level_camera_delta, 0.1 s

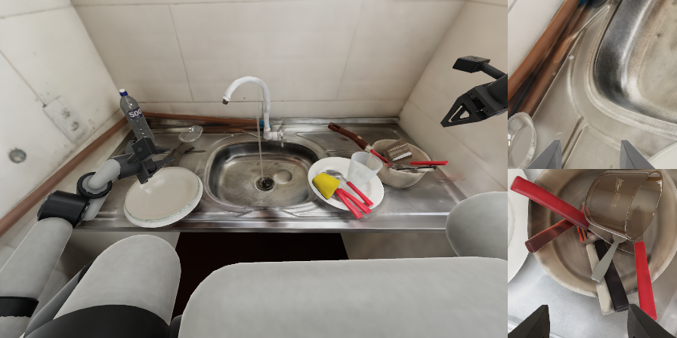R 492 265 422, -15 91 38, 92 0 38, 37. L -249 371 420, 61 32 73, 45 61 -65, 27. Base. Camera 523, 0 72 70, 100 1 0

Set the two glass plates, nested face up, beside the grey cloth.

R500500500500500500501 L481493479507507511501 B500500500
